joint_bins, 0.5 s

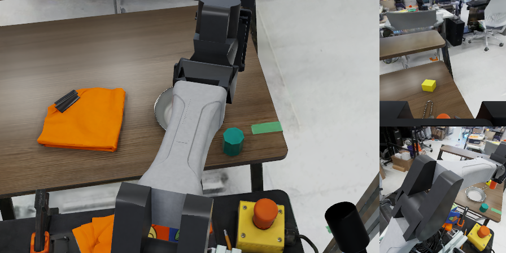R joints -17 133 120 -11 0 0, 629 -195 175, 88 -27 -40, -29 -96 0, 30. Camera 5 -72 819, 58 -6 -81, -10 -100 0

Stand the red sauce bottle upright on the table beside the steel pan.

118 161 172 95 129 128 89
